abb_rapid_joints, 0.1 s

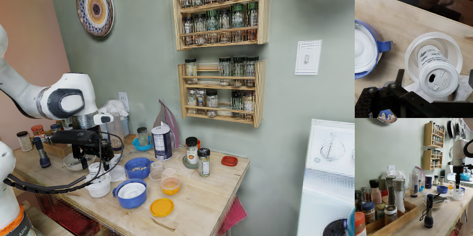R joints 8 -26 -3 -170 -4 142 -10, 299 25 98, -4 -2 -100, -31 95 -1, 84. Camera -72 -607 516, 77 53 -35, 54 -84 -8
MoveAbsJ [8.1,-25.6,-3.1,-170.2,-3.6,142.1,-10.4], vmax, fine, tool0;
g_MoveTo 84.1;

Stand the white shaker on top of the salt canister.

MoveAbsJ [8.0,-24.2,-3.1,-170.4,-3.6,143.6,-10.2], vmax, fine, tool0;
g_MoveTo 84.2;
